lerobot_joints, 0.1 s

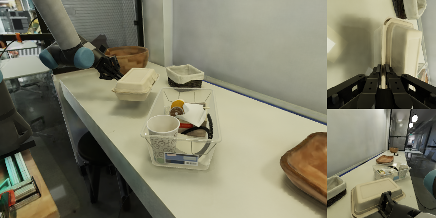R joints -162 -64 135 -183 -137 -29, 464 99 112, 46 -62 -63, 38 -51 77, 8. Camera 28 -678 402, 59 67 -46, 74 -67 -3
{"j1.pos": -162.3, "j2.pos": -63.7, "j3.pos": 134.7, "j4.pos": -182.8, "j5.pos": -136.9, "j6.pos": -28.6, "grip.pos": 9}

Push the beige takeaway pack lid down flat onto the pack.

{"j1.pos": -161.7, "j2.pos": -56.8, "j3.pos": 134.1, "j4.pos": -188.3, "j5.pos": -137.2, "j6.pos": -27.7, "grip.pos": 9}
